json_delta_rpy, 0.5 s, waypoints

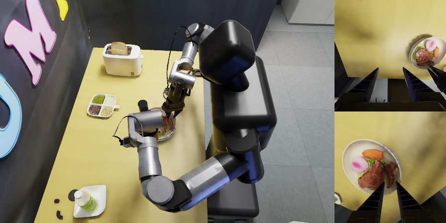R 235 -170 78, 19 8 -98, -91 -37 -20, 34. L 313 85 198, 1 -4 -100, 11 -99 4, 73. Camera 228 516 1183, 2 -55 -84, -100 -5 0

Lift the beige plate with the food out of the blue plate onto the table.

{"right": {"position": {"x": 9.7, "y": -14.8, "z": 44.5}, "rotation": {"roll": -2.2, "pitch": 2.2, "yaw": 7.4}, "grip": 0.32}, "left": {"position": {"x": -31.7, "y": -72.0, "z": -39.7}, "rotation": {"roll": -4.1, "pitch": -0.7, "yaw": 8.6}, "grip": 0.39}}
